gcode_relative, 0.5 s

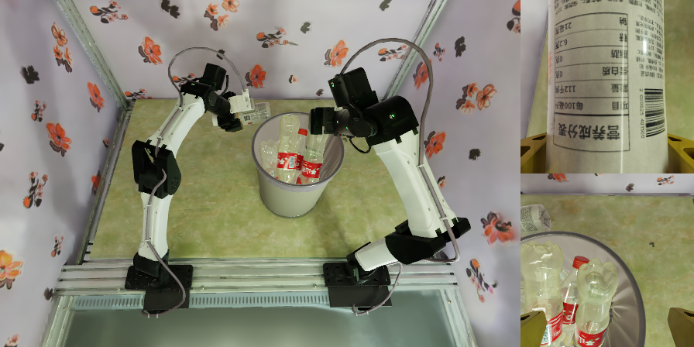R 305 -200 381, 67 2 -74, 3 -100 0, 83. L 498 62 188, 35 -48 -80, -94 -14 -32, 63. Camera -180 -1 942, 51 -1 -86, -2 -100 0

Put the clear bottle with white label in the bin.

T1 G91 G1 X-32.8 Y-44.4 Z11.4 A-2.5 B-3.2 C0.8 S93.2
T2 G91 G1 X-14.8 Y-17.9 Z54.7 A-4.3 B-5.2 C6.7 S57.1
